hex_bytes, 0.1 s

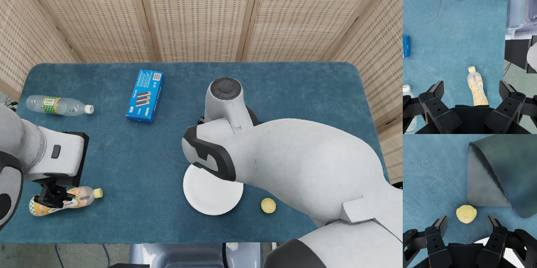R 53 803 285, -1 100 -1, 86 0 -52, 61. L -281 547 107, -1 100 -1, -4 -1 -100, 85. Camera 847, 0 94 35, 100 0 0

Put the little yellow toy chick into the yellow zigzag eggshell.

800802819800800800489800800800800800800004
